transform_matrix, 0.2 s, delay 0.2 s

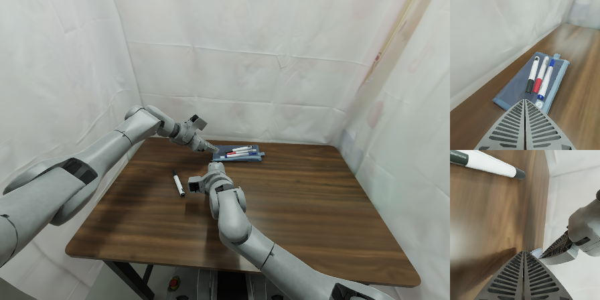R 454 80 26, 87 18 -46, 45 10 89, 0. L 552 59 38, 38 -61 -69, -85 -53 0, 0. Base. Camera -112 24 567, 78 -1 -62, -1 -100 0
right matrix: -0.210 0.447 0.869 0.454 0.978 0.105 0.183 0.080 -0.009 0.888 -0.459 0.026; gripper: 0.000
left matrix: 0.365 -0.849 0.382 0.552 -0.589 -0.528 -0.612 0.059 0.721 -0.002 -0.693 0.038; gripper: 0.000
base: 0.000 0.000 0.000

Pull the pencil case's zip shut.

right matrix: -0.209 0.444 0.872 0.460 0.978 0.104 0.181 0.101 -0.010 0.890 -0.456 0.024
left matrix: 0.376 -0.848 0.373 0.549 -0.596 -0.530 -0.603 0.061 0.709 0.004 -0.705 0.030
